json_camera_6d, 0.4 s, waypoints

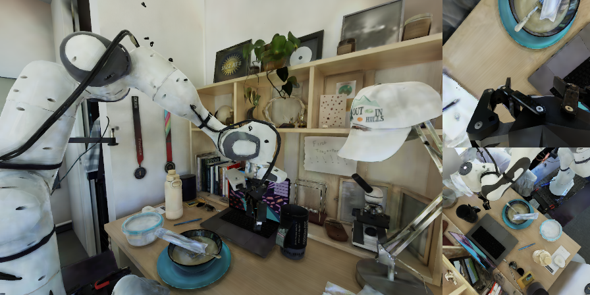R 108 259 613, -8 98 16, -13 -17 98, 88. Camera 500, -1 -99 -12
{"arm": {"position": [0.108, 0.259, 0.613], "rotation": [-0.988, -0.060, -0.144, -0.132, -0.166, 0.977], "gripper": 0.088}}

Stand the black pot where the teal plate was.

{"arm": {"position": [0.177, 0.214, 0.658], "rotation": [-0.792, 0.042, -0.609, -0.609, -0.117, 0.784], "gripper": 0.088}}
